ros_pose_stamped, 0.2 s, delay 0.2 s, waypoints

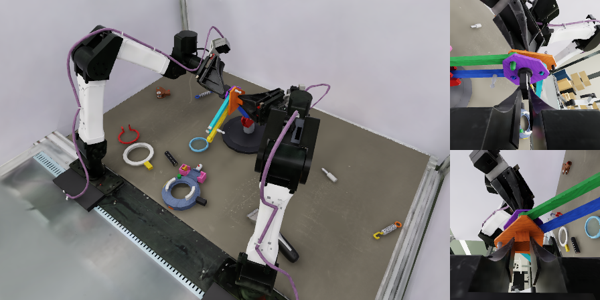R 378 -9 227, 24 97 0, 3 -1 -100, 21. L 376 70 229, -1 -100 -3, -59 -2 81, 10. Camera -230 -399 776, 54 42 -73, 60 -80 -1
right_pose: {position: {x: 0.3775, y: -0.0092, z: 0.2268}, orientation: {x: -0.703, y: 0.073, z: -0.095, w: 0.701}}
right_gripper: {position: 0.0212}
left_pose: {position: {x: 0.3757, y: 0.0702, z: 0.2289}, orientation: {x: 0.680, y: -0.226, z: 0.214, w: 0.664}}
left_gripper: {position: 0.0096}

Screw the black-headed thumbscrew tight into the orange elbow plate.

right_pose: {position: {x: 0.3775, y: -0.0092, z: 0.2268}, orientation: {x: -0.703, y: 0.075, z: -0.094, w: 0.701}}
right_gripper: {position: 0.0006}
left_pose: {position: {x: 0.3777, y: 0.0695, z: 0.2275}, orientation: {x: 0.673, y: -0.246, z: 0.230, w: 0.658}}
left_gripper: {position: 0.0000}
